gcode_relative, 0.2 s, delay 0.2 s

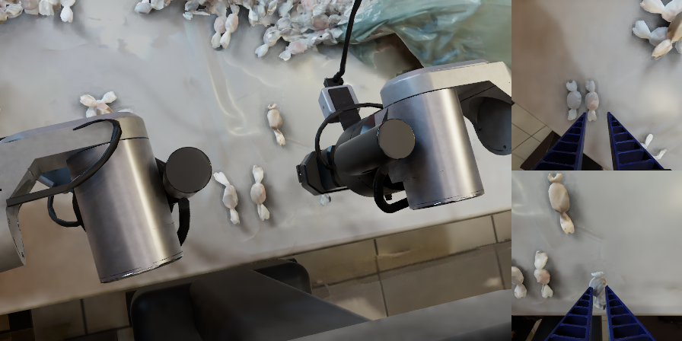R 191 -98 44, 1 0 -100, 1 -100 0, 17. L 195 173 45, 1 0 -100, 79 -61 1, 29. Camera 177 173 718, 6 -25 -97, -17 -96 24

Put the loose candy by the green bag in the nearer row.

T1 G91 G1 X0.4 Y0.1 Z-8.0 A0.0 B0.0 C0.0 S2.4
T2 G91 G1 X-0.1 Y0.5 Z-8.8 A0.0 B0.0 C0.0 S29.1
